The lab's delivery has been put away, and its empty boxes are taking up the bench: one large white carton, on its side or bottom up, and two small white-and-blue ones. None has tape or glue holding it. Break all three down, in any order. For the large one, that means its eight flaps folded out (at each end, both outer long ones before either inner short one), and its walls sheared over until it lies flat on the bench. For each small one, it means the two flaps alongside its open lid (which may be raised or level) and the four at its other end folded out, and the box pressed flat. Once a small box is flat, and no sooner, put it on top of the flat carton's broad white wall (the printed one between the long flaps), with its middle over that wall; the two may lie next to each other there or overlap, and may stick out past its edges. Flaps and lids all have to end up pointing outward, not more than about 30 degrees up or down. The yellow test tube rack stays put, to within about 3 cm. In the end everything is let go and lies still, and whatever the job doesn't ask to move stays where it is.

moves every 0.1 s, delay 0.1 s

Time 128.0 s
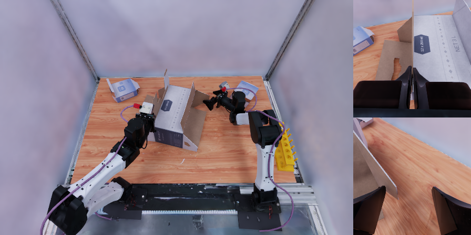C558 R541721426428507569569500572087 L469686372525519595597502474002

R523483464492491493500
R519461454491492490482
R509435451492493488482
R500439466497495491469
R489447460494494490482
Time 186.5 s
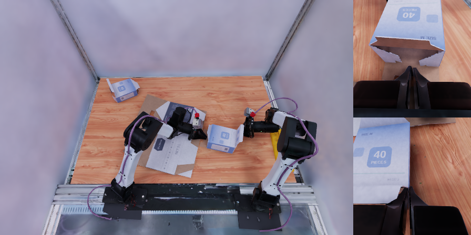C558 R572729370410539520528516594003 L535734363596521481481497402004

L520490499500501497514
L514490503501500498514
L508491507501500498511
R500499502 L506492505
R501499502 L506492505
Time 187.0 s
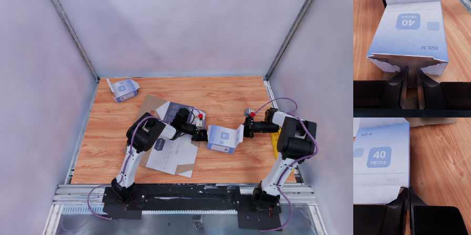C558 R572729370410538520528517594003 L539734362596520480480497402017

L505492505
L504493504
L501496501500501499508
L498499499499501500508
L494501500499501500513
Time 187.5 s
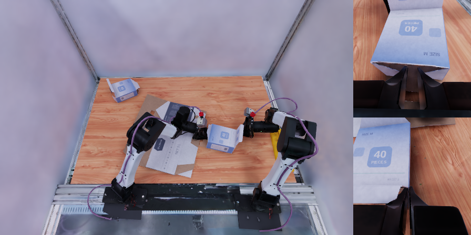C558 R572729370410538521528516595003 L541732364596518480480498402021

L490501502500500500510
L486501504500500500516
L484501504500500500510
L482501506500499501521
L480501508501498501516
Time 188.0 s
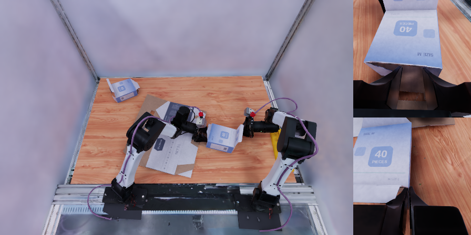C558 R572729370410538521528516595003 L540731362596517476477496403041

L481501508502497501529
R499500499 L483500508504497500520
R498500498 L488498506505497500529
R498500499 L493495504505498499517
L497495501504499499511
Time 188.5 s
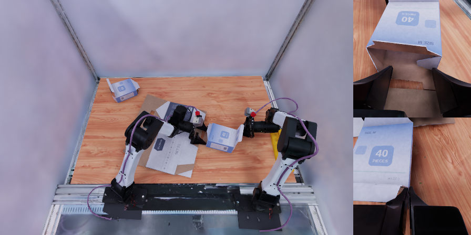C558 R572729370410538521529517594003 L536733364596518477478493403081

R499500502 L500495500504498499500
R499500502 L503495500504498499500
R500500502 L503495501504498499500
R500500502 L502495502504498499500
R501500502 L501495502504498500500
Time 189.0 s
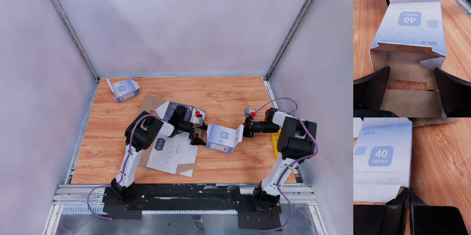C558 R572728370410538520528518594003 L536733364596518477478494403087

R501501502 L501496502504498500500
R501500502 L501496502504498500500
R501500502 L500496502503498500500
L500495502503498499500
L500495501503499499500
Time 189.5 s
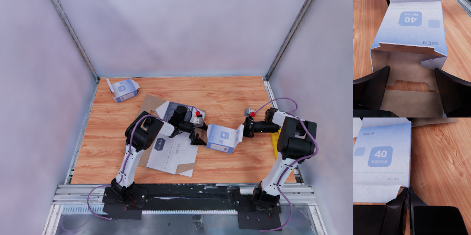C558 R572729370410538520528517594003 L537733364596519478479494402087

L499495500
L499495500
L499495500
L499496500
L499498500
